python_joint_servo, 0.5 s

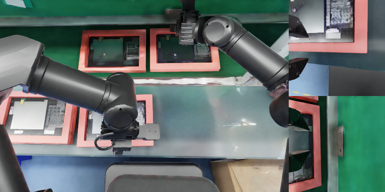R joints -77 -28 77 -71 -116 35 -56, 670 -113 133, 58 0 -82, 0 -100 0, 45. L joints 63 160 55 -127 129 67 30, 216 139 76, -1 26 -97, -100 -4 1, 46. Camera 149 1 852, 30 5 -95, 2 -100 -4
right.servo_j([-1.341, -0.488, 1.342, -1.245, -2.031, 0.608, -0.975])
right.gripper.move(0.045)
left.servo_j([1.102, 2.799, 0.960, -2.219, 2.257, 1.175, 0.525])
left.gripper.move(0.046)

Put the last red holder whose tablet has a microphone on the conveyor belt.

left.servo_j([1.197, 2.815, 0.912, -2.181, 2.174, 1.137, 0.542])
